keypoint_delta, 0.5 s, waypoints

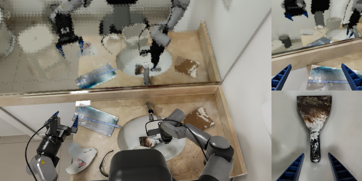R 157 1303 365, -9 100 -1, -19 -1 98, 51. L -360 1043 404, 20 26 95, 98 1 -21, 101. Camera 1259, -1 89 46, 100 1 0

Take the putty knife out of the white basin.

R504563496501501495498501504
